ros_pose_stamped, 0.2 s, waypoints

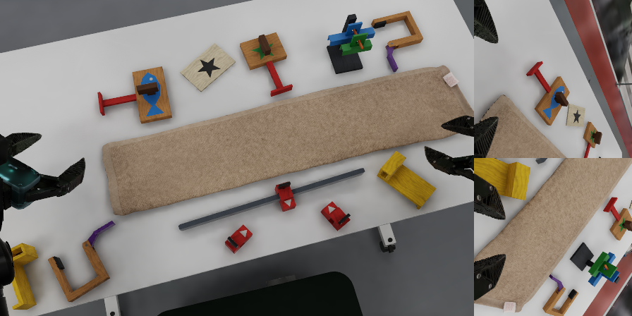R 398 -405 74, 65 21 -73, 57 -77 29, 50. L 545 299 81, 62 -51 -60, -66 -75 -4, 95. Camera 170 50 856, 33 -8 -94, -23 -97 0
right_pose: {position: {x: 0.3981, y: -0.4053, z: 0.0736}, orientation: {x: 0.866, y: 0.340, z: 0.366, w: 0.024}}
right_gripper: {position: 0.0498}
left_pose: {position: {x: 0.5450, y: 0.2994, z: 0.0806}, orientation: {x: 0.833, y: -0.323, z: 0.428, w: 0.139}}
left_gripper: {position: 0.0948}

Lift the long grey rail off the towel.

right_pose: {position: {x: 0.3945, y: -0.3667, z: 0.0819}, orientation: {x: 0.858, y: 0.392, z: 0.332, w: 0.021}}
right_gripper: {position: 0.0301}
